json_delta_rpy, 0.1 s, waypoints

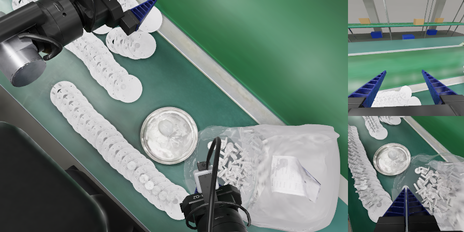R 255 -138 28, 34 55 -76, 86 -52 0, 6. L 440 217 217, 95 -14 -28, -15 -99 0, 103. Camera 203 -99 1002, 11 10 -99, 68 -73 0

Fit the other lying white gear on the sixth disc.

{"right": {"position": {"x": -1.9, "y": 1.3, "z": 2.9}, "rotation": {"roll": 0.1, "pitch": 0.0, "yaw": 0.2}, "grip": 0.00}}
